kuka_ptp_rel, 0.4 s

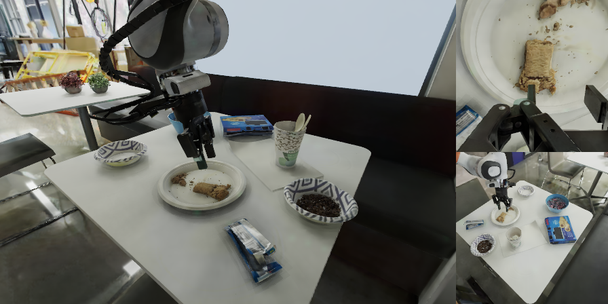R joints 29 52 -20 -88 16 121 161, 609 121 77, -26 -10 -96, 38 -92 -1, 57. Camera 268 471 345, 55 -70 -45, -79 -62 0

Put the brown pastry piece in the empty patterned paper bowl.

PTP_REL {A1 4.17, A2 1.68, A3 -4.34, A4 0.06, A5 6.41, A6 1.40, A7 -0.90}
GRIP(56.9)
